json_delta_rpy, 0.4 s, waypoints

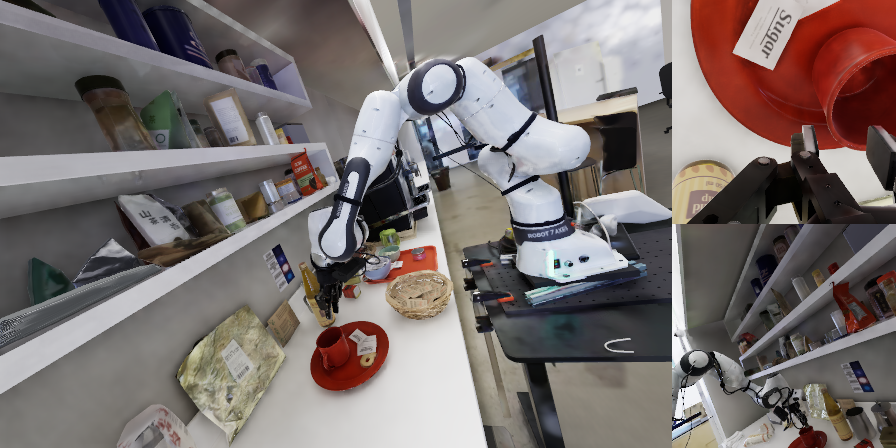R 629 191 135, 24 13 -96, 17 97 17, 37. Camera 237 763 547, 41 -89 -20, -88 -32 -36

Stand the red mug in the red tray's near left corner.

{"arm": {"position": {"x": 5.0, "y": 7.9, "z": -58.1}, "rotation": {"roll": -1.5, "pitch": 0.7, "yaw": 0.4}, "grip": 0.43}}
